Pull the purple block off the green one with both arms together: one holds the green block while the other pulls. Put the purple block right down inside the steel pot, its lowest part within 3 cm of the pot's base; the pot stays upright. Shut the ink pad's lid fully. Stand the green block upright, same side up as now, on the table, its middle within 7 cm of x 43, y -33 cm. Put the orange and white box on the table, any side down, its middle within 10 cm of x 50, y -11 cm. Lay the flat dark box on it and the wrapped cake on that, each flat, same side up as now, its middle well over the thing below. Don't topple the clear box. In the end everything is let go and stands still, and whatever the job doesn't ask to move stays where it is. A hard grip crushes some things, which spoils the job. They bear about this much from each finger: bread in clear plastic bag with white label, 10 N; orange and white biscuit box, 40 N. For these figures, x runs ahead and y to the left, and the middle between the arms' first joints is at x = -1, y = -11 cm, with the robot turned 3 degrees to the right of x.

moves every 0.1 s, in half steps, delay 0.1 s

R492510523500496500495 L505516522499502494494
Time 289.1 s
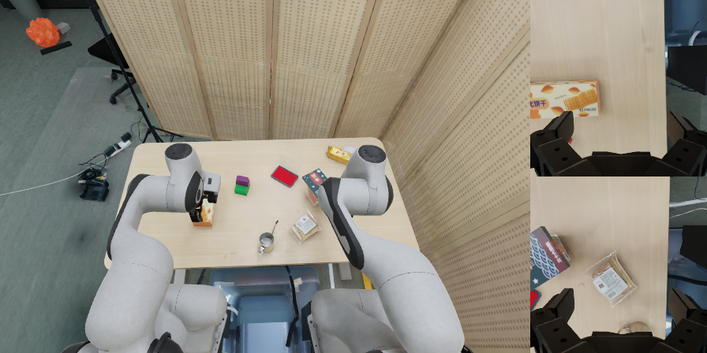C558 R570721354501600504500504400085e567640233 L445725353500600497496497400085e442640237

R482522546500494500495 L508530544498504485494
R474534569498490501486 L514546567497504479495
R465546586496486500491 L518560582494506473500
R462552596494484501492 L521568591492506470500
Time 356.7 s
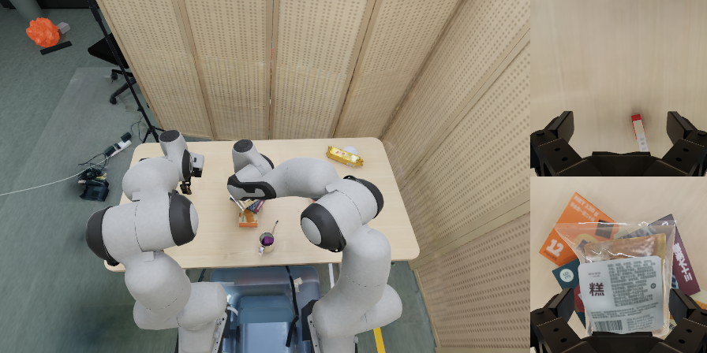C558 R482769396500600499558499419085e548648315 L419763400500600500500500400085e437637302

R500378484
R500416479498498505500
R504462477497496506500
R504492477494496506500
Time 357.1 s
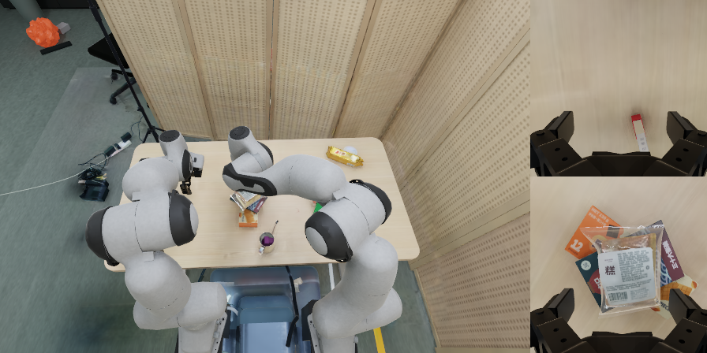C558 R482752397502600502557501418085e550644310 L419763400500600500500500400085e437637302

R505502479492496507500
R503502480492496507500
R505500484497496506500
R505498488
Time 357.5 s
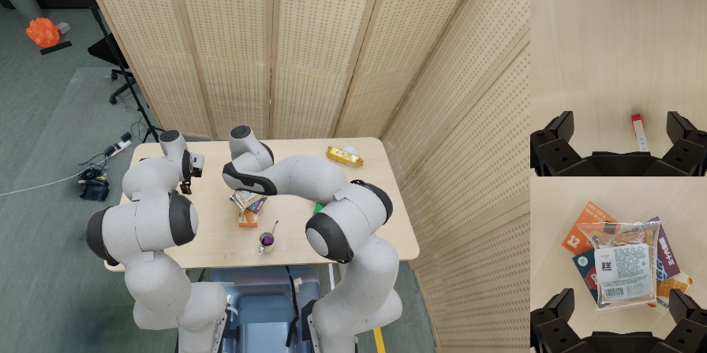C558 R482752396500600499558499419085e550644309 L419763400500600500500500400085e437637302

R502494492
R500492496
R499490498
R499492498
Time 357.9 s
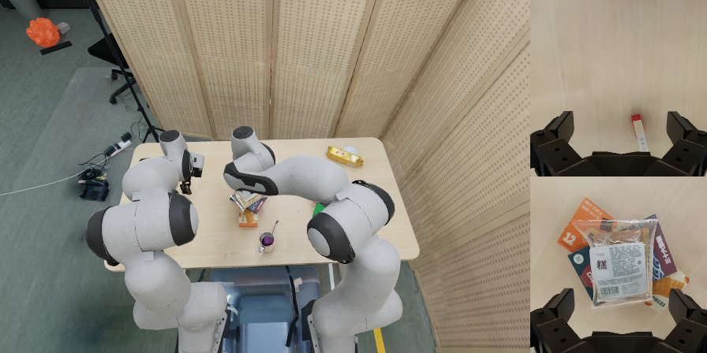C558 R482752394499600498559499419085e551643308 L419763400500600500500500400085e437637302

R500496500
hold
hold
R499504503
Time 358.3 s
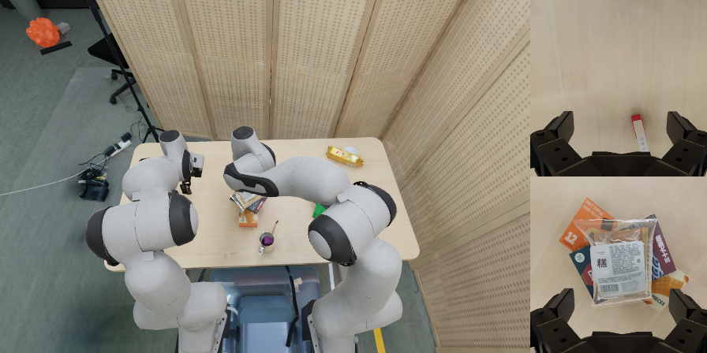C558 R482751394499600500559501419085e551642307 L419763400500600500500500400085e437637302

R499504503
R499504503
R499502503
R499502503
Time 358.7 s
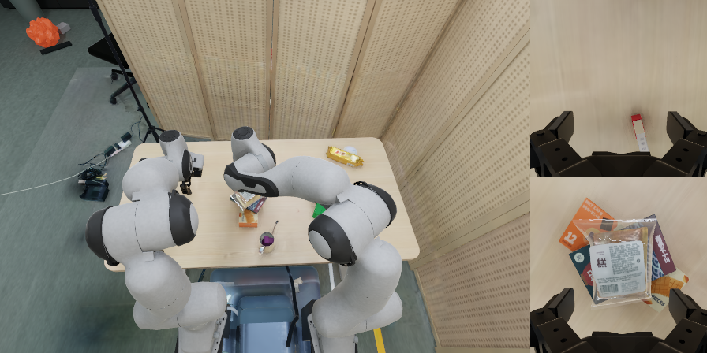C558 R482751394499600500559500419085e551642307 L419763400500600500500500400085e437637302

R499502503
R499502503
R499502503
R499502503
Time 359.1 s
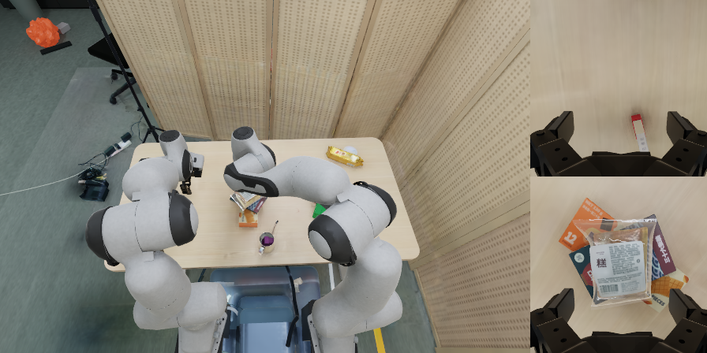C558 R482751394499600500559500419085e551642307 L419763400500600500500500400085e437637302

hold
hold
hold
hold
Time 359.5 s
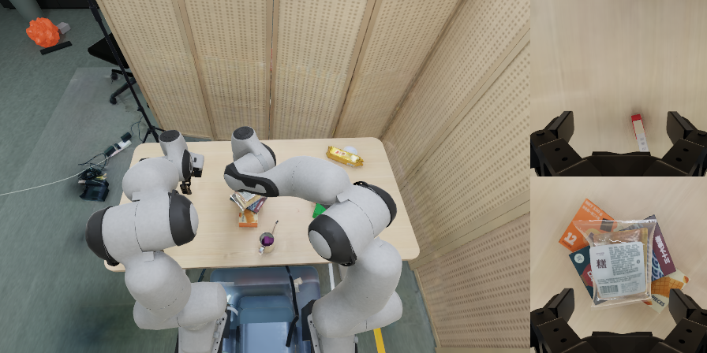C558 R482751394499600500559500419085e551642307 L419763400500600500500500400085e437637302

done
